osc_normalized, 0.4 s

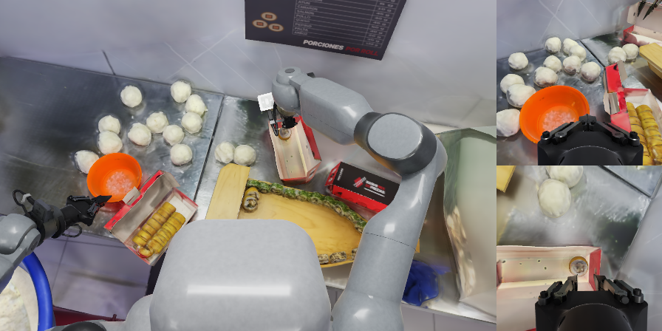R 662 -147 124, 27 -2 -96, 94 23 26, 28. L 409 345 146, 61 -46 -64, -60 -80 0, 0. Camera -22 -46 1253, 43 1 -90, 0 -100 -1

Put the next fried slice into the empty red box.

[-0.007, 0.028, 0.094, 0.000, -0.002, 0.002, 0.39, 0.000, 0.000, 0.000, 0.000, 0.000, 0.000, 1.00]
